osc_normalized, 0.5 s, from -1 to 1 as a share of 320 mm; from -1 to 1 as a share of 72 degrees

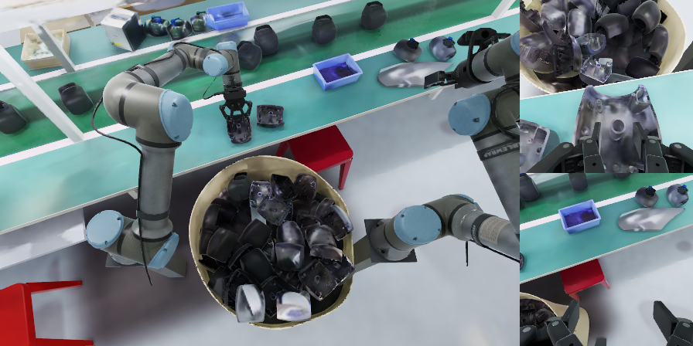R 367 -537 425, 47 0 -88, 0 -100 0, 88. L 492 91 62, -58 -10 -81, -17 99 0, 42. Camera -239 13 1098, 43 -1 -90, -1 -100 0

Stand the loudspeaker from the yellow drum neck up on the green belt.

[0.000, 0.000, 0.000, 0.000, 0.000, 0.000, -1.00, 0.011, 0.001, 0.054, 0.004, 0.008, 0.000, -0.19]
